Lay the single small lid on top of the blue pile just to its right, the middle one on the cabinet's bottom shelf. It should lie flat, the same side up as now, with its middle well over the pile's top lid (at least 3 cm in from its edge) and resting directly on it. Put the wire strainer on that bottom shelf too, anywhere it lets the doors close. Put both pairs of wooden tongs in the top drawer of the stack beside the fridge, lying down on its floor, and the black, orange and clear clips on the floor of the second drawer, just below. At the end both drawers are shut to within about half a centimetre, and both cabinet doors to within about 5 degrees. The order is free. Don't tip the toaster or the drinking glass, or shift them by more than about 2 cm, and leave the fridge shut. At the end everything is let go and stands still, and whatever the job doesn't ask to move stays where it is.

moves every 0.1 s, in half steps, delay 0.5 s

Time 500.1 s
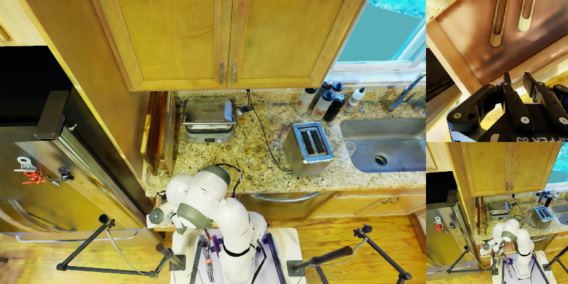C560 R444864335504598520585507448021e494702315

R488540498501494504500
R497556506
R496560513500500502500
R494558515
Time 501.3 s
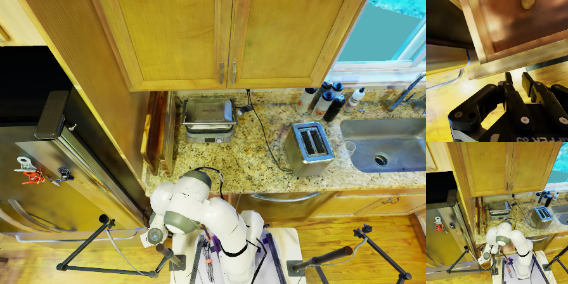C560 R431875326490596527594518471018e480712315

R493542598522556525509
R491552584520564532505
R487558572519570534509
R487560566517572536506
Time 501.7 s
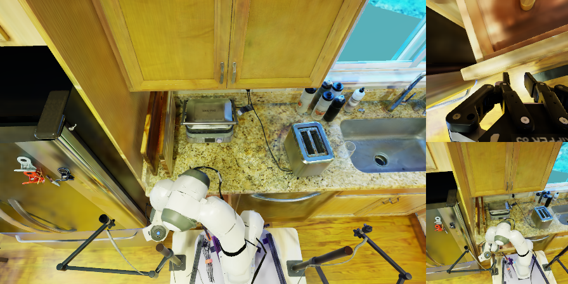C560 R431877338488592536592524468025e478715318

R487562566515572538509
R487562570515574538505
R489556572515570534509
R492550576514566530505
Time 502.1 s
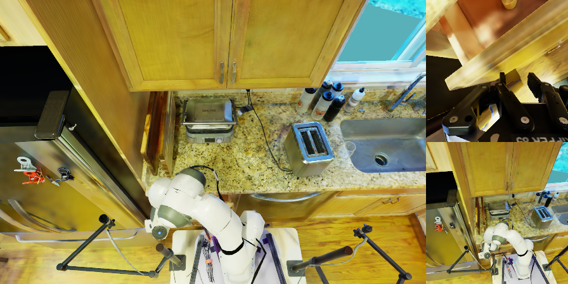C560 R431884351489586549576539448036e474721322

R496532575511550521500
R498518573508536513500
R499502571505524507500
R501490570504516503500
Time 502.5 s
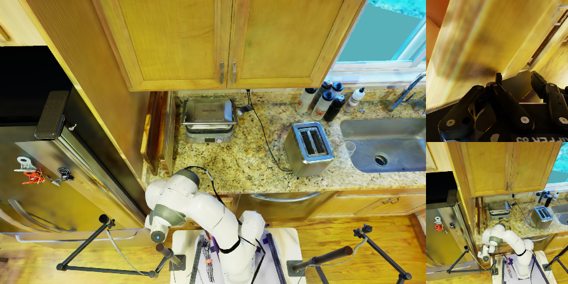C560 R429894358493581558546554430046e468732326

R503486556504512501500
R503484540502508500500
R504484532504506499500
R504482532504506499500
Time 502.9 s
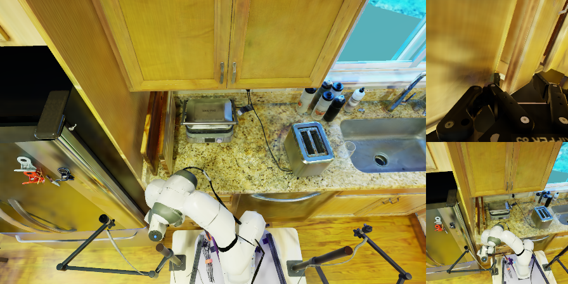C560 R428901365497578562524561425051e465740329

R504482532504506499500
R504482532504506499500
R504482532504506499500
R504482532504506499500
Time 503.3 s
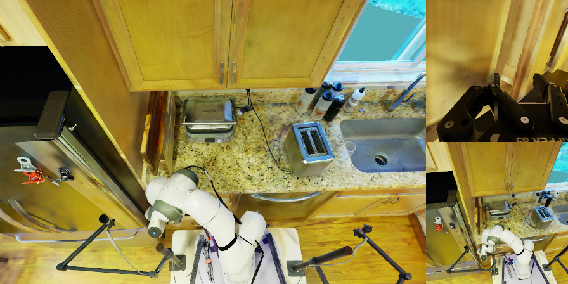C560 R427902369498578563521562424051e466742332

R504490518504506499500
R506498503504506499500
R507516507503512504500
R505530509503516508500
R502540512502520512500
R500546512502520514500
R496544513500520514500
R493542511498518514500
R491526511497512510500
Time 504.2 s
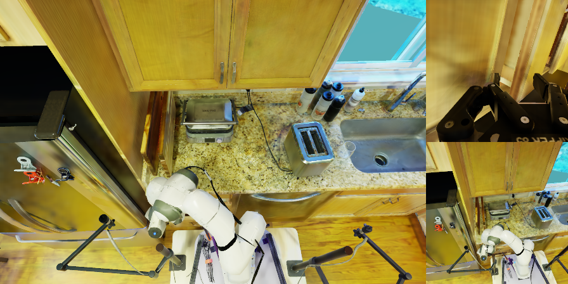C560 R428904369499578563519562424051e465744332

R494518503495508509500
R497510480493506505500
R499502460490504501500
R500500439486502500500
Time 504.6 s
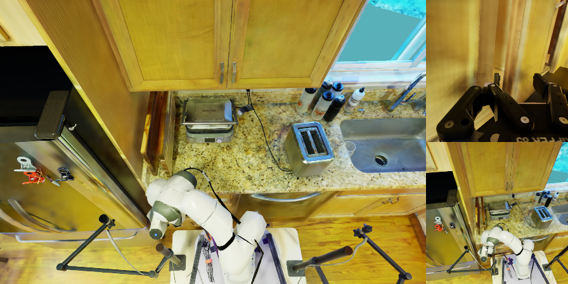C560 R429912370500577563508563423051e464750333

R502500421484502498500
R503498403481504494500
R504496391481504492500
R503494383482506484500
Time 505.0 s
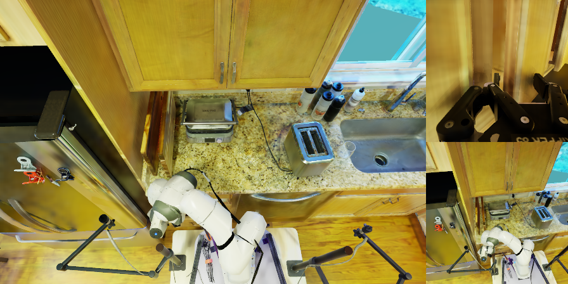C560 R428914371500577564503564423051e463753334

R502494379485506476500
R499492375488510467500
R497492373491510461500
R493490374485508462500
